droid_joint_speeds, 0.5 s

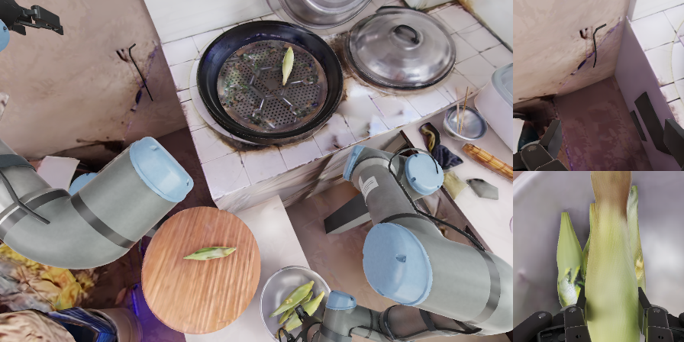R joints 70 -137 -115 -27 79 39, -393 -136 134, 21 12 -97, 83 50 24, 42. L joints -46 -53 -111 -84 70 41, 373 525 748, 50 0 -87, -3 -100 -2, 88. Camera -230 20 1221, 36 -2 -93, -7 -100 0

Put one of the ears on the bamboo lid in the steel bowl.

[0.00, -0.07, 0.01, 0.06, 0.00, 0.00, 0.99, 0.00, 0.00, 0.00, 0.00, 0.00, 0.00, 0.00]
